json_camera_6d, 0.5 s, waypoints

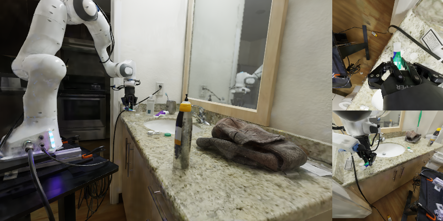R -268 -9 1196, -5 99 16, 60 -10 79, 34. Camera 242, 5 -99 -15
{"arm": {"position": [-0.268, -0.009, 1.196], "rotation": [-0.799, -0.139, 0.585, 0.599, -0.099, 0.795], "gripper": 0.034}}

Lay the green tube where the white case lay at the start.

{"arm": {"position": [-0.265, 0.016, 1.207], "rotation": [-0.796, -0.136, 0.589, 0.602, -0.092, 0.793], "gripper": 0.005}}
